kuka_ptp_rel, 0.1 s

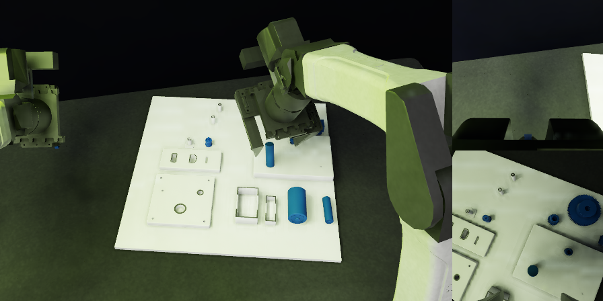R joints 10 105 80 -37 1 2, 405 -178 89, 46 7 -89, 14 -99 0, 74. L joints -4 109 78 -12 4 4, 492 210 94, 72 -11 -69, -16 -99 -1, 7. Camera -131 12 717, 65 -12 -75, -19 -98 0

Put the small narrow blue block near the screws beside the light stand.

L: PTP_REL {A1 1.58, A2 -0.14, A3 -1.38, A4 0.89, A5 0.95, A6 0.91}
L: GRIP(0.0)
